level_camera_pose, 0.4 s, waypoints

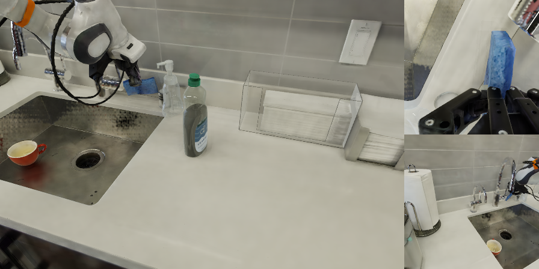R -221 428 855, 16 91 39, -20 -36 91, 5. Camera 494, 0 60 80, 100 1 0
R445607464516591539480464591005

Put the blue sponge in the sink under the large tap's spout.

R444600462516590540480464591000
